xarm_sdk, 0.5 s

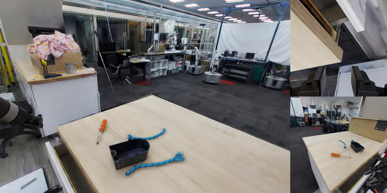R 199 296 127, 41 50 -77, -86 48 -15, 28. Camera 192 -407 512, 63 67 -39, 74 -67 5
arm.set_servo_cartesian([198.9, 296.0, 126.7, -169.0, 38.7, -112.3])
arm.set_gripper_position(282)

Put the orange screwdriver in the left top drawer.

arm.set_servo_cartesian([337.7, 234.7, 89.8, -175.7, 38.0, -122.3])
arm.set_gripper_position(284)
